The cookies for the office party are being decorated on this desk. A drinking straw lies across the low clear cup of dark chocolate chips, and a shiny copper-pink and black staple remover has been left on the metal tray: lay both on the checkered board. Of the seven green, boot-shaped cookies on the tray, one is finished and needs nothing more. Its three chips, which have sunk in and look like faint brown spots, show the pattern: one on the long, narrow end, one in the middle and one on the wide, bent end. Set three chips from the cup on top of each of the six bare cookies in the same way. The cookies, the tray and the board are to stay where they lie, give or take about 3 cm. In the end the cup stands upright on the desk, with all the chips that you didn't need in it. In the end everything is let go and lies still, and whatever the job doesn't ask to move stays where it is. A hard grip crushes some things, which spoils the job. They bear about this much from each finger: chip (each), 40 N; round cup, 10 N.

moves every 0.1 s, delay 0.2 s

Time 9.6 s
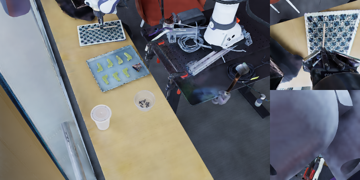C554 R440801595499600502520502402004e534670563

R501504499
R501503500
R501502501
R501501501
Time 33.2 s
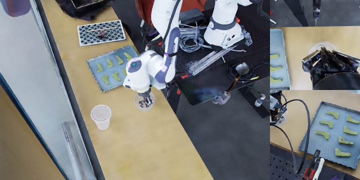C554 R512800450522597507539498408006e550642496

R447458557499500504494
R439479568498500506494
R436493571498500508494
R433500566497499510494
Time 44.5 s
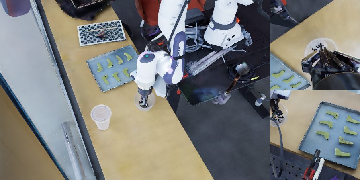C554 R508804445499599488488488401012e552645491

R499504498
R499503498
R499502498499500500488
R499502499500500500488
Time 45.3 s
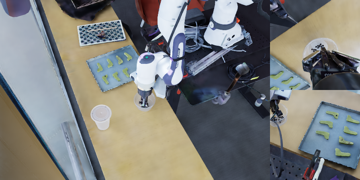C554 R507805444498599488488487402004e552645491

hold
hold
hold
hold
R501501501
hold
R501500501
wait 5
R501493502
R502486503
R502473504
R502461504
R494441513
R487424523
R468434542502500499497
R453450559504499499497
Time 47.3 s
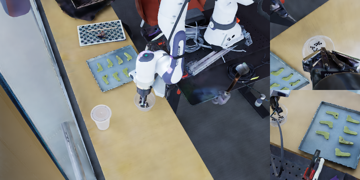C554 R504797444498599487488486402003e552641494

R443470570506499498497
R438485571507499498497
R434493566508498498497
R431496560508498498497
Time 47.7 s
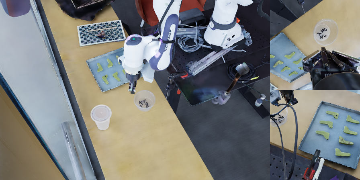C554 R488787462498600491486491401003e552635502

R429501556507498499497
R428506555506498499497
R437518547505498499497
R446529539503498499497
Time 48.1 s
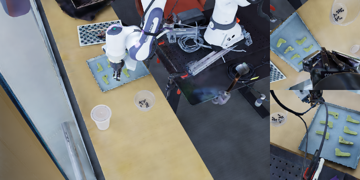C554 R468787480499600497486497401003e545640508

R464533523502498499497
R477532511
R487522502
R492512497
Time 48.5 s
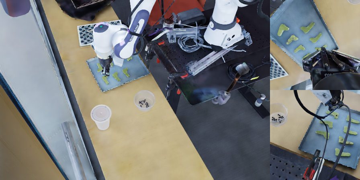C554 R456797491500600499486499401003e539650511

R493501497
R494494498
R495491498
R496490499
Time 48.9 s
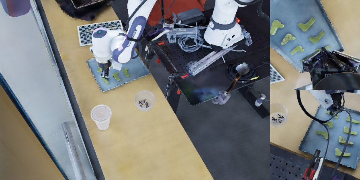C554 R455802491500600499486499401003e536656511

R497492499
R498494499
R499496500
R500497500
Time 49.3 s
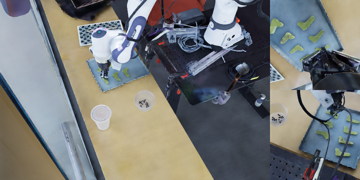C554 R454802491500600499487499401003e536656511

R500498500
R499498500
R499497500
R499496500
R499497500
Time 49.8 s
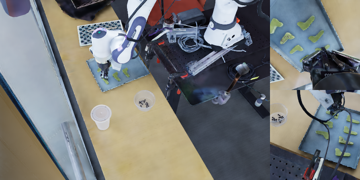C554 R454802491500600499487499401003e536657511

R499498500
R499499500
R500501500
hold
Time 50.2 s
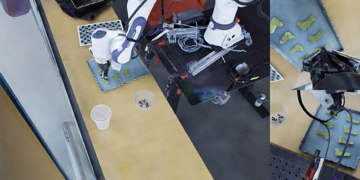C554 R454802491500600499487499401003e536657511

hold
hold
R499498500
R499498500
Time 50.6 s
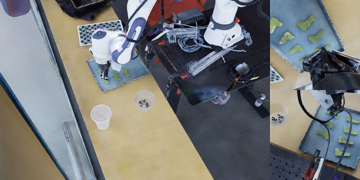C554 R454803491500600500487500401003e536657511

hold
hold
hold
hold
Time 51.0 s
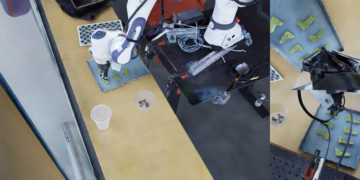C554 R454803491500600500488500401003e536657511

hold
R500499500500500500514
R500500500500500500509
R500499500500500500507
hold
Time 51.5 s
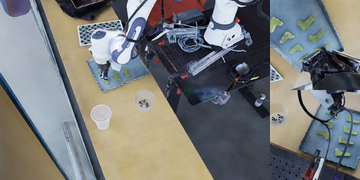C554 R454803491500600500488500401014e536657511

R501492500
R502485500
R504476500
R505468499
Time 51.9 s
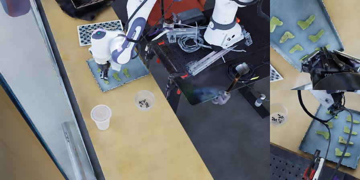C554 R454803491500600500488500401012e536657511

R520458490500495500500
R535450481500489500500
R557457468501479499500
R572465459501471499500
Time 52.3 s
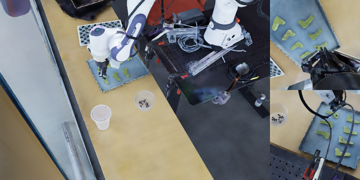C554 R453795488499600499492499400012e539651510

R581477454501464500500
R582486453500460501500
R581491455499459502500
R578492456499459502500
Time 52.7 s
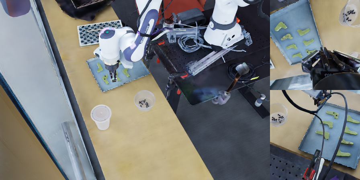C554 R473788472502600501524500403012e545640507

R574492458499464502500
R571491459499468502500
R560492465498478502500
R549495472498486503500
